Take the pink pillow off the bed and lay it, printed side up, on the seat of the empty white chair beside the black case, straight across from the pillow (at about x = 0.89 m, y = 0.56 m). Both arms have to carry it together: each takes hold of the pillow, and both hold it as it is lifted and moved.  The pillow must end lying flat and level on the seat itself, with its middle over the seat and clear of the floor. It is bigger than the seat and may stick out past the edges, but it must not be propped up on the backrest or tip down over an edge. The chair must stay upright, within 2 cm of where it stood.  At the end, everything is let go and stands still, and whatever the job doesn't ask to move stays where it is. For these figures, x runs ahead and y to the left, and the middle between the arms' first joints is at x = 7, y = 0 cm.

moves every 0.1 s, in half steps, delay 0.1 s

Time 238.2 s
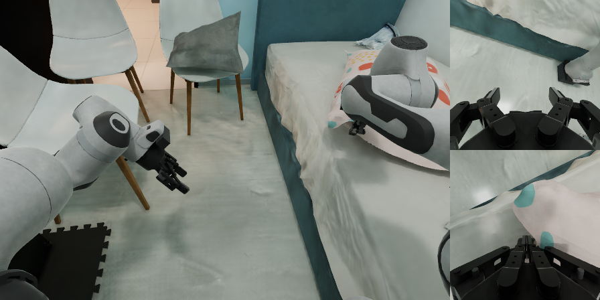C544 R606631411510596526534472590001e585569275 L475646368568573491521469407080e437566259

R480496547506494499499 L554490541489490474500
R480494556511492499499 L569482549484486466500
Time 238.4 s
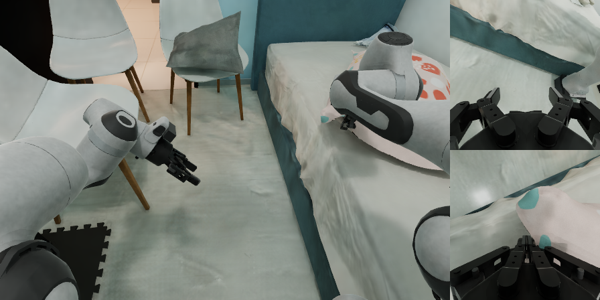C544 R602630416510596527532471590001e583570280 L481645373575566491521463410080e438567265

R476492561510492497499 L599488570478482455500
R480494543508496498499 L600502571476482456500
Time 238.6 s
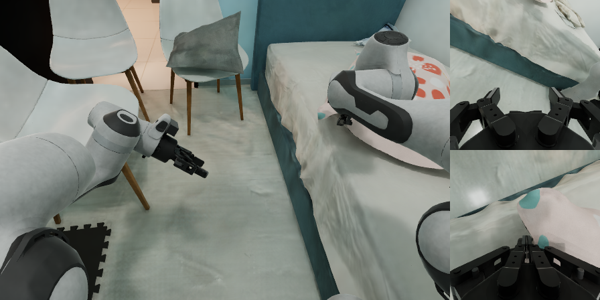C544 R599630422510595531528467590001e586571283 L489643378584554492521454414080e439568271

R494476514504500498514 L595492563476480456495
R496458497504502500506 L591490560476480456495
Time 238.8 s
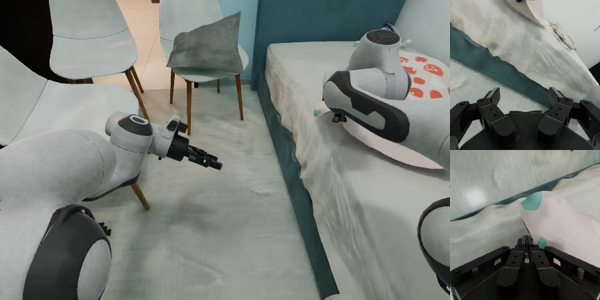C544 R597629425510594533527466590002e587572285 L500643385592539494518443420079e441571279

R489430476507506496522 L595498558475480457500
R488444473509506495514 L557504535485488476500
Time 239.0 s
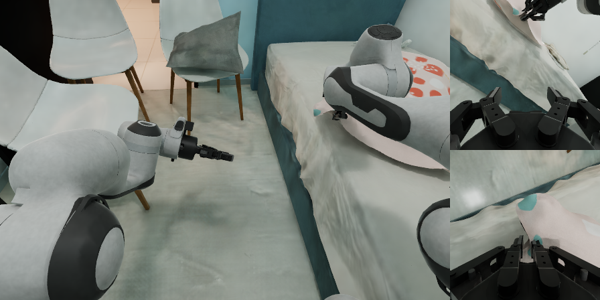C544 R597624425511593535528464589011e585571283 L509642391597523498514433427075e443573285

R487454471508506494515 L555502534485486476500
R488462477509504495506 L526490523490490485500
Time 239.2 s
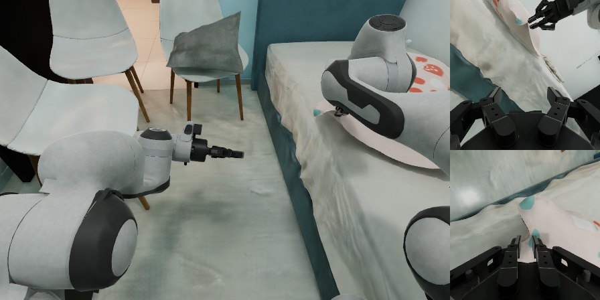C544 R595619422514592537529461587023e579569279 L516643395599515501511428432075e444576290

R489444463516510491520 L561504529483486473500
R484450461518510491520 L540510519487492484500
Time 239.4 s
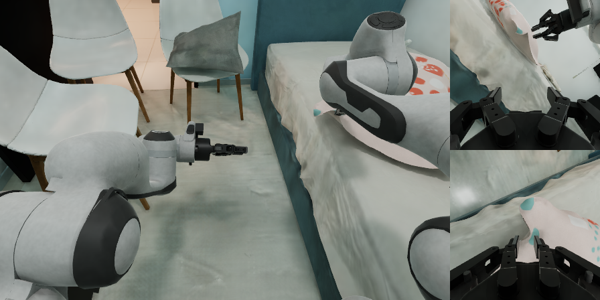C544 R594615421516591539530458586026e579568277 L519641397600509504509425434075e445576291

R471438445525514484517 L559506534484486475500
R468430428534524479528 L574506540474480469500
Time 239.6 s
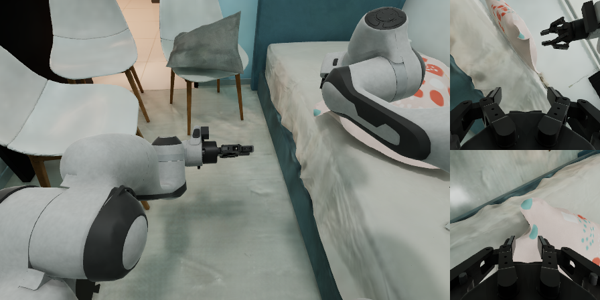C544 R592609416520587544531452582038e585568270 L524643399600501508506421439075e446578294

R455416408545528474520 L596510548468474458500
R453434396544530472537 L606524541467474463496
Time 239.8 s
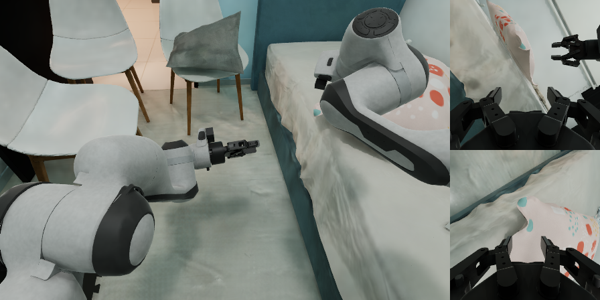C544 R589601411530580552534440573048e588569261 L530642403599491515500415447075e448580297

R458446400544530472528 L592514544468474465500
R454450398539528475519 L580514539469474467500
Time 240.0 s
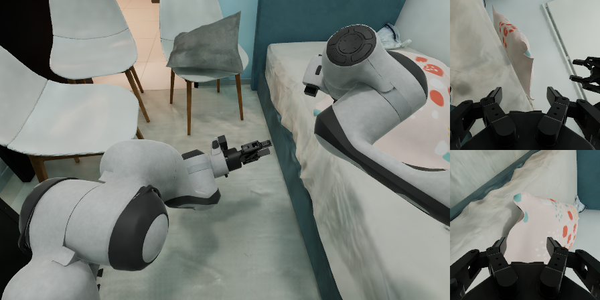C544 R582592398546564561534423554070e590571247 L544645408593478528490409460072e453585302

R452450394536524478510 L581520532471474468500
R457458398525518484500 L566520526475478475500
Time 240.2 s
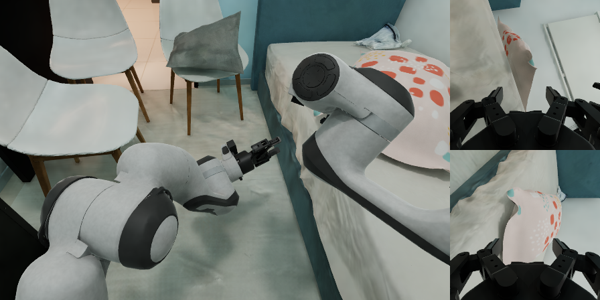C544 R577587387557551565531414540084e590573239 L552647411587471539482406469071e456588304

R459466406518512488500 L555514523478482480500
R473478433509506495500 L535508518484488488500
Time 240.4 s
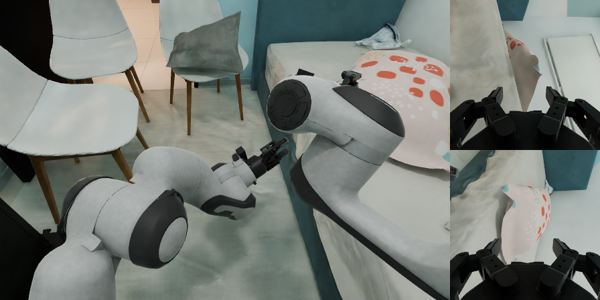C544 R572583377563542566528409530085e590575232 L559649413581467548476406476071e460592307

R482486453 L523508513491492491500
R495498482 L510506506496496497500
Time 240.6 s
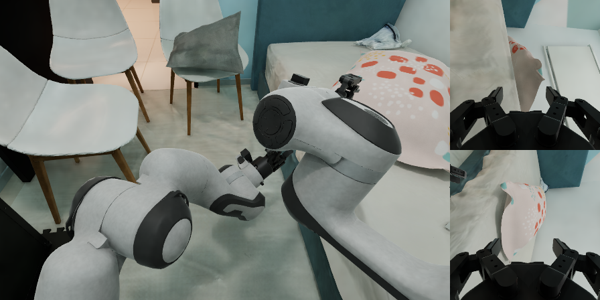C544 R569581371565538566527408527085e590576229 L562649414578466552473406480071e461593307

R500500496 L500504504
hold
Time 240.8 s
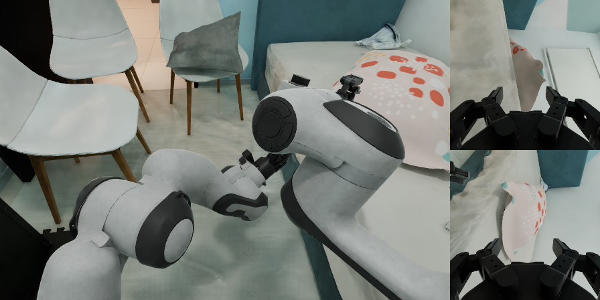C544 R569580369565539566528408527085e590577227 L563650415577466554472406481071e462594308

hold
hold
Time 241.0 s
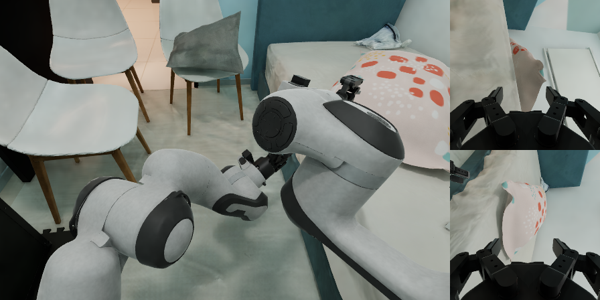C544 R569580369565539566528408527085e590577227 L563650415577466554472406481071e462594308

hold
L518492513
L537484526
L558478539
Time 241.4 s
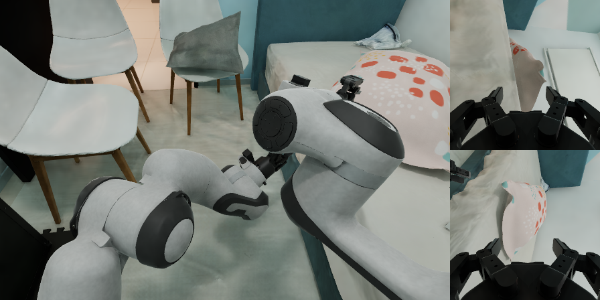C544 R569580369565539566528408527085e590577227 L564649416577466554472406480071e462595308

L565478545
L564478547
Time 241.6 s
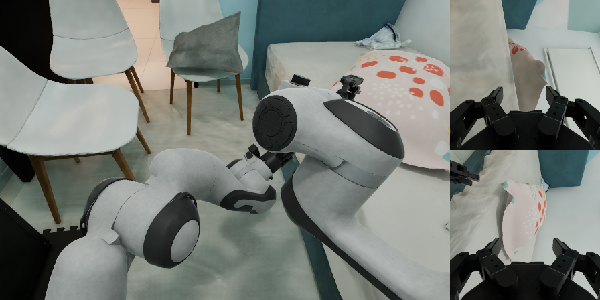C544 R569580369565539566528408528085e590577227 L569647419577466554472406480071e464597309

L565476549e523556531
L560478545e522558529
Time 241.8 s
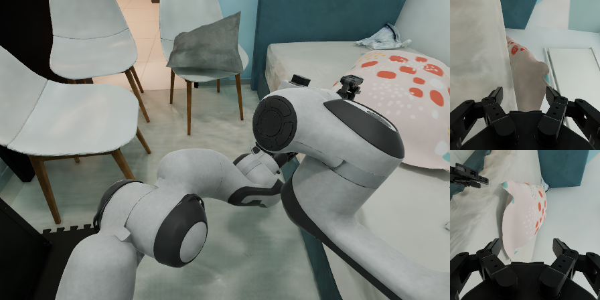C544 R569580369565539565528408528085e590577227 L577644425577466554472406481071e468602312

L552480542
L537486530500498500460
